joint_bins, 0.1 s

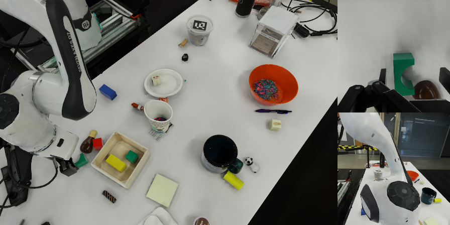R joints -18 28 -23 -127 23 150 -130, 398 -363 36, -1 2 -100, -95 30 1, 76. Camera 783 -306 764, -32 34 -88, 73 68 -1

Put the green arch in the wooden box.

128 128 128 128 128 128 128 218
